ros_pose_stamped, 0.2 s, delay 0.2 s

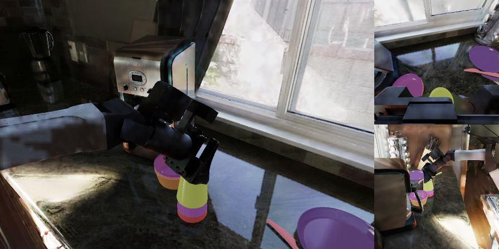R 559 -126 116, 75 -17 -64, -22 -98 0, 59. Camera 217 -389 480, 67 57 -47, 65 -76 0
pose: {position: {x: 0.5592, y: -0.1257, z: 0.1157}, orientation: {x: 0.901, y: -0.099, z: 0.421, w: 0.048}}
gripper: {position: 0.0589}

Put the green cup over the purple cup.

pose: {position: {x: 0.5649, y: -0.1271, z: 0.1136}, orientation: {x: 0.883, y: -0.097, z: 0.456, w: 0.052}}
gripper: {position: 0.0540}
